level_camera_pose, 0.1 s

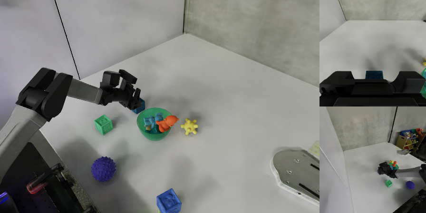R -113 683 763, 62 50 60, 69 0 -72, 45. Camera 724, 0 68 73, 100 0 0
R472671441562550560569500428045

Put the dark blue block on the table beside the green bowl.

R472671440562550560569500428001
